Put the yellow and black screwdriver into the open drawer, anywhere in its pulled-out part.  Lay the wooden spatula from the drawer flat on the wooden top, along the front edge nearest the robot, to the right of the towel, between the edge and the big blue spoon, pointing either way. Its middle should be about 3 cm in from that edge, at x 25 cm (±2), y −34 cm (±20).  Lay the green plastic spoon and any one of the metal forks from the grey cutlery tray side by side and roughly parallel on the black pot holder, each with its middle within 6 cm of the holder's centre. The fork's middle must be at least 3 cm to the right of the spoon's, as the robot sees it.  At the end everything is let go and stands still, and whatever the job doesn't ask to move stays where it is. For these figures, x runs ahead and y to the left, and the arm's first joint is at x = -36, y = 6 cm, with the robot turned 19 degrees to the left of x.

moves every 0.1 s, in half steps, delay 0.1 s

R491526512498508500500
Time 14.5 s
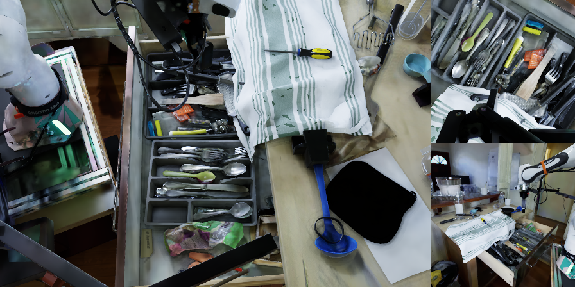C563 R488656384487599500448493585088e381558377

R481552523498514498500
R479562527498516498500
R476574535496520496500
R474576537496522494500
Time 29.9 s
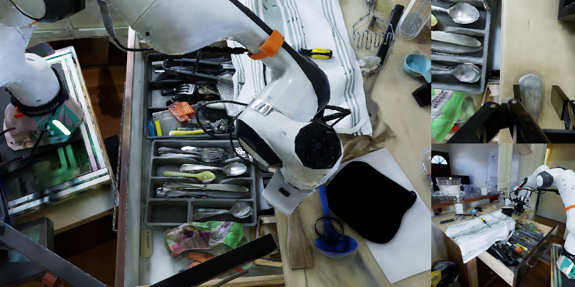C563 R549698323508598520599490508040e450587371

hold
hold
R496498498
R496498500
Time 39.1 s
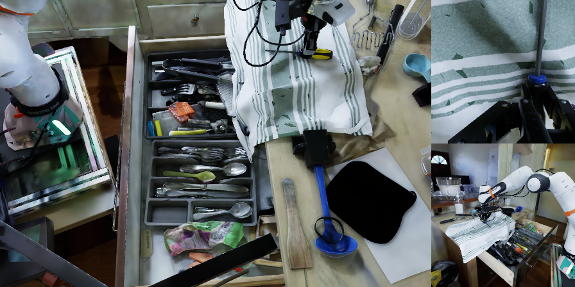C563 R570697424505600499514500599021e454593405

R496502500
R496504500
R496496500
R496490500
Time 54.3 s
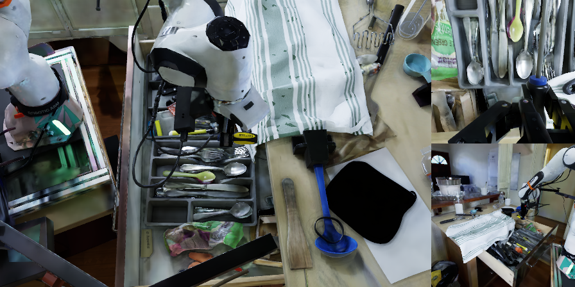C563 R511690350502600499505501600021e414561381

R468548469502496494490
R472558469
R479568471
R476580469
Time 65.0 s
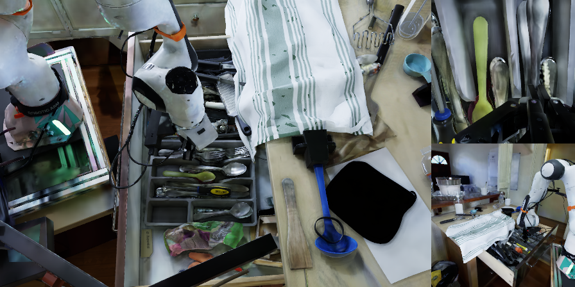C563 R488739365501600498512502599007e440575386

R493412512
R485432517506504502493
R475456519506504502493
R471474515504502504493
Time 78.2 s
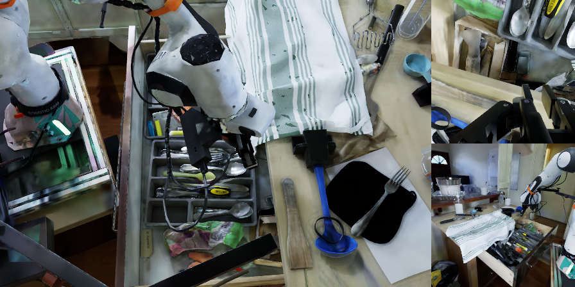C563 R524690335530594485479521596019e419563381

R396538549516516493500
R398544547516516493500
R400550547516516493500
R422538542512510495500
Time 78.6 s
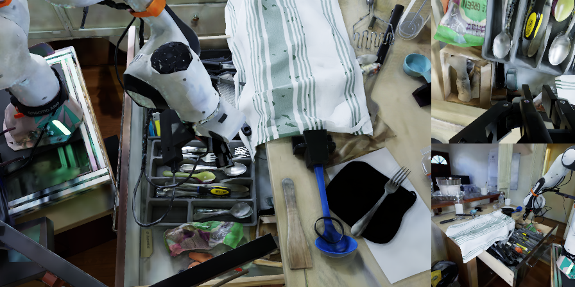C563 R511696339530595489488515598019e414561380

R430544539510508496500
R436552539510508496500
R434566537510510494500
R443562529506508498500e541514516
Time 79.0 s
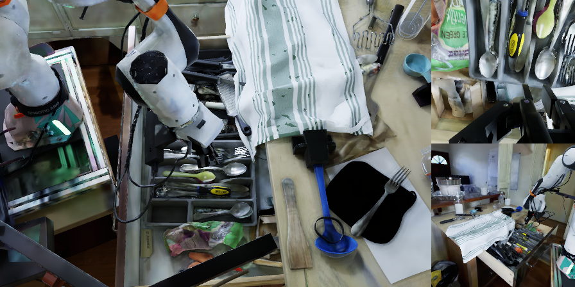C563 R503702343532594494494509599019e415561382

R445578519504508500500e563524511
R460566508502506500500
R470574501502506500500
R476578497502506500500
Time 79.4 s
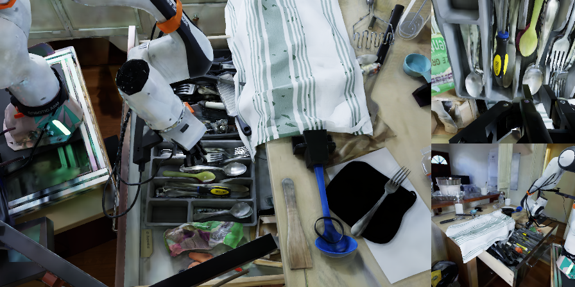C563 R496711348534594496498505600019e421563384

R482570497502506502500
R488570497504504502500
R492564498
R492558498504504500500
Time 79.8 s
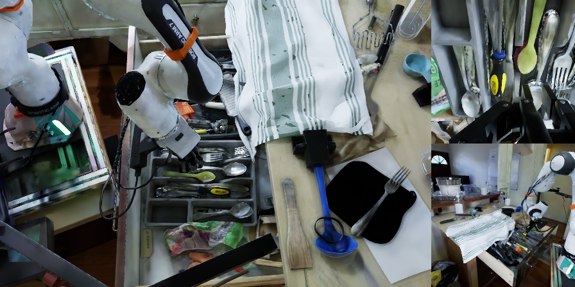C563 R493721348533594497502503600019e430568383

R492550496
R492540492
R492532492502502500500
R492526494
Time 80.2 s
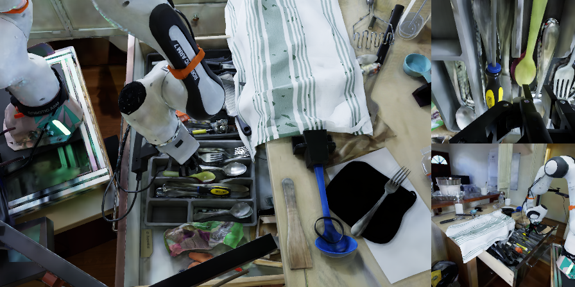C563 R493728349534594498503501600019e436572383

R492524496
R492522498500502500500
R490522498
R490518498
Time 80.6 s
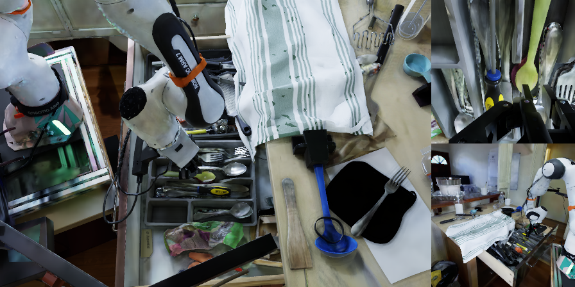C563 R493731349534594498504500600019e439574383

R490512498
R492506496
R492502496
R492500496
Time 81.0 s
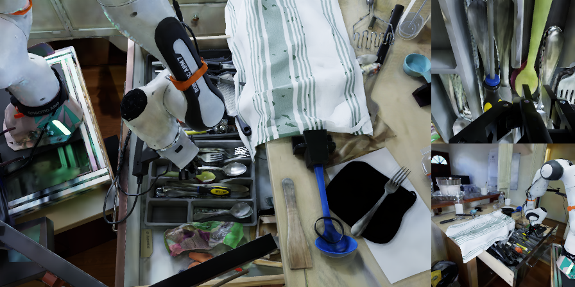C563 R492733349534594498504501600019e440575384

R492500498
R492500500
R492500502
R492500502
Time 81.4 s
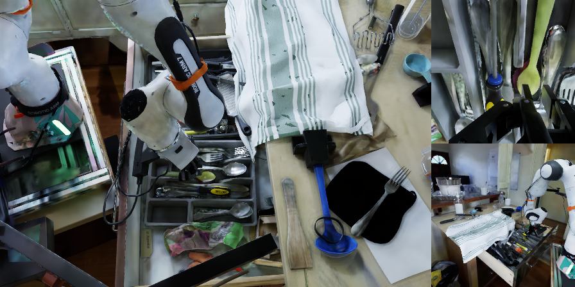C563 R493733348534594497504501600019e441575384

R492500502
R494500502
R496498502
hold
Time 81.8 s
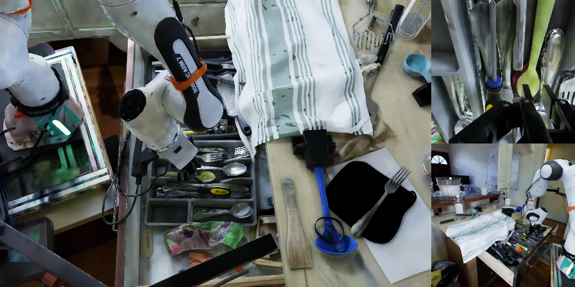C563 R492733349533594498504501600019e441575385

hold
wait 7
R502516502502502498500
R502530502
R500536500
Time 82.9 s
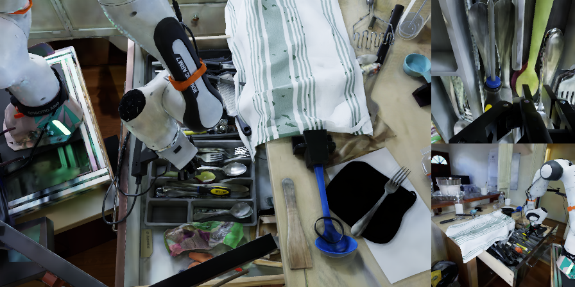C563 R492733349534594498505500600019e441575385

R498544494
R498548492
R502546490
R503544488
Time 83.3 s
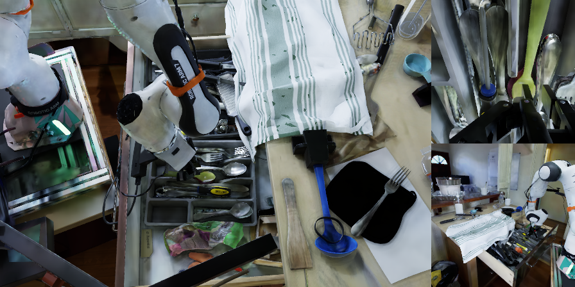C563 R491736350535594500505498600019e443577385

R507540488
R507536488
R507534488
R507532488
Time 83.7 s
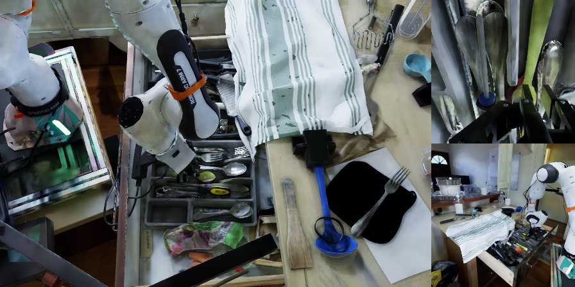C563 R491740350535594500505498600019e445579385

R505532488
R505532488
R505530488
R503530488
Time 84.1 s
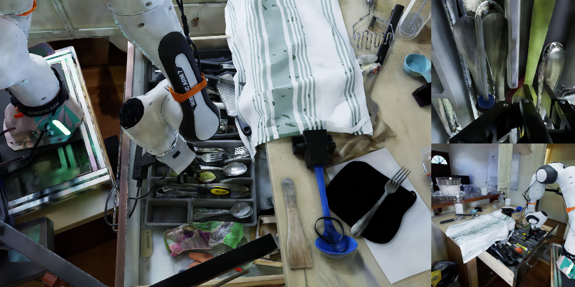C563 R491740350535594500505498600019e446580386

R503528488
R503528488
R503528488
R503528488
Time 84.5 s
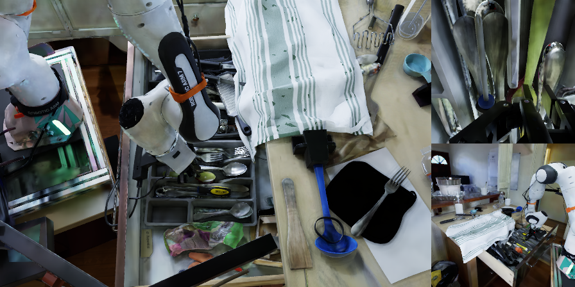C563 R491741350536593500505498600019e446580386

R502526490
R498526492
R496524494
R496524496
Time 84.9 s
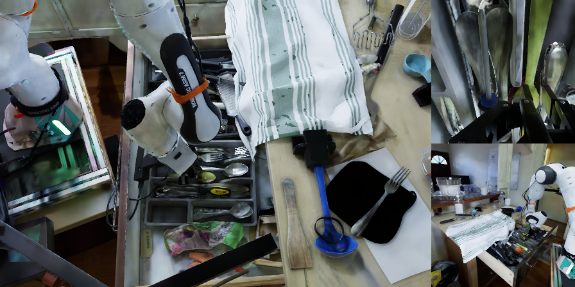C563 R492741349536593499505499600019e447581386

R496524496
R496524496
R496524496
R496524496
R496524496
R496524496
R496524496
R498502494
R500480492
R500478492
R500478492
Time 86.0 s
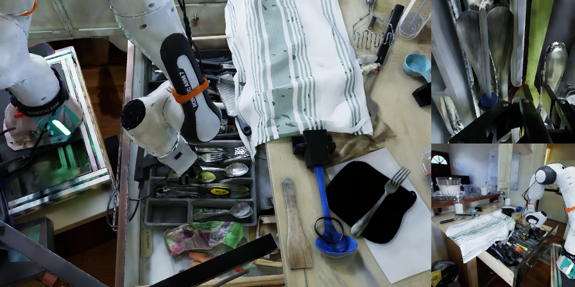C563 R493741349536593499504499600019e447581386

R498482494
R496486494
R494496494
R494502494
R494508494
R494512494
R496516494
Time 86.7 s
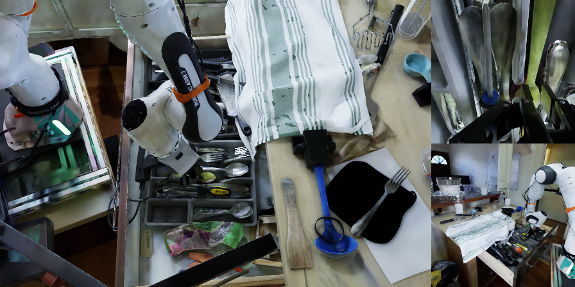C563 R493741349535594499504500600019e447581386

R498518496
R498518496
R500516498
R500514500
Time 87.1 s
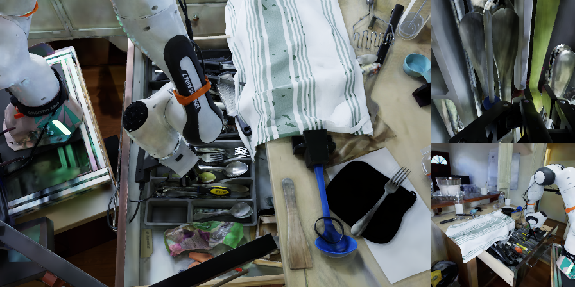C563 R492742348535594498505500600019e448582386

R500514500
R498514500
R498514500
R498514500
R498512500
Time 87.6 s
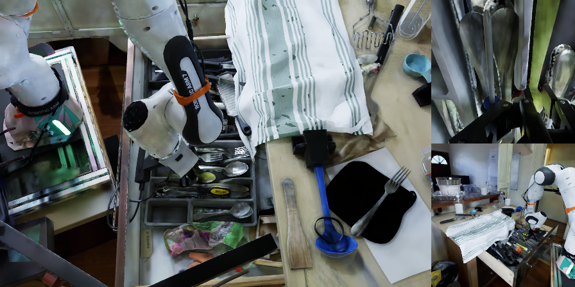C563 R493743348535594498505500600019e448582386

R498512500
R498512500
R498512502
R498512502
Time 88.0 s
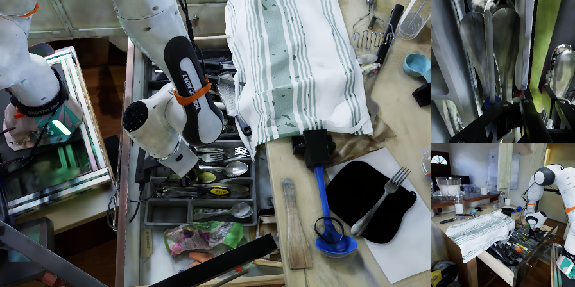C563 R493743348535594498505500600019e448582386

R498510504
R498508504
R498508506
R498508506
R498508506
R498508506
R498508506
R498508506
R498508506
R498508506
R498508504500498502481
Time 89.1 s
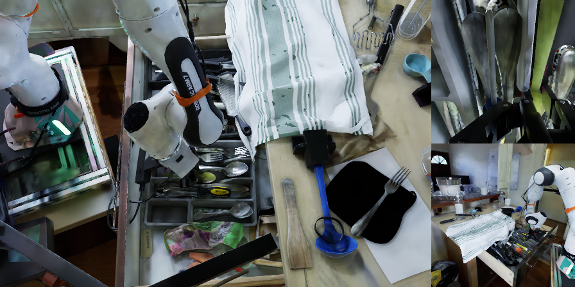C563 R493743348535594498505500600019e449583386

R500508502500498502481
R498498502500498502482
R498488502500500502483
R498470502500500502483
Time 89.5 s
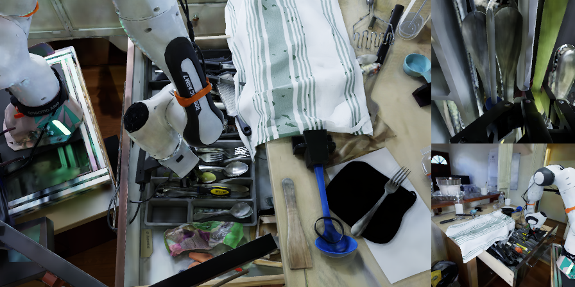C563 R493743348535594498505501600016e449583386

R496452502500500502485
R494424502500500502487
R494396502500502502487
R492402504502502500488
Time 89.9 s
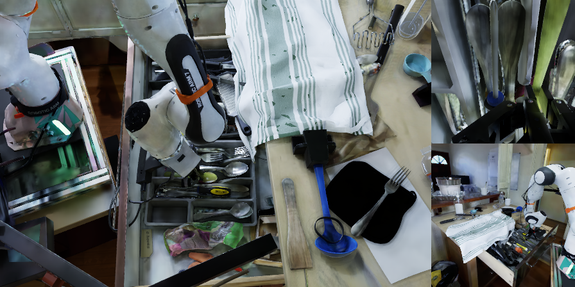C563 R493741347534594498504501600013e447581386

R490418504
R486440503
R482458501
R482468501
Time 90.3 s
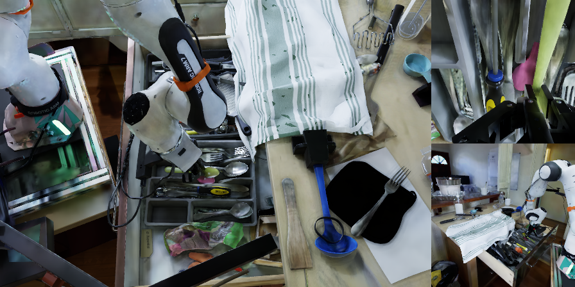C563 R494733348535594499504500600013e441576385

R490472500
R498474502
R504480500
R504488500
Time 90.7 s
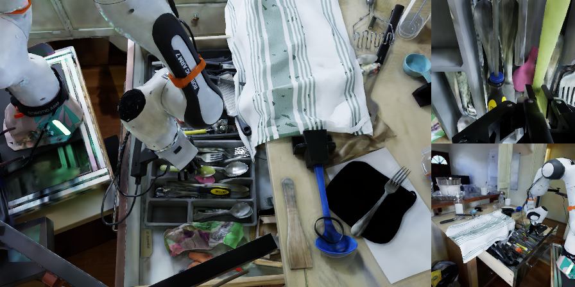C563 R492730348534594498505500600013e438574384

R504498500
R502504500
R500508500
R500508500
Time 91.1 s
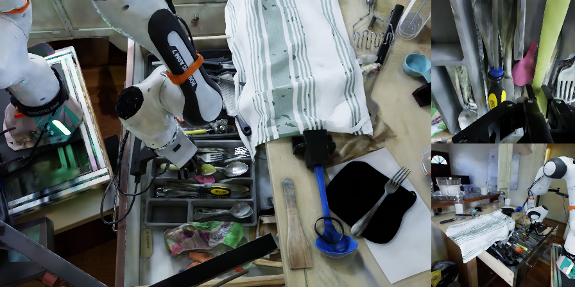C563 R492729348535594498505500600013e437572383

R500508498
R500508498
R502508498
R502508498
R502506498
R504504498
R506502498
R508500498
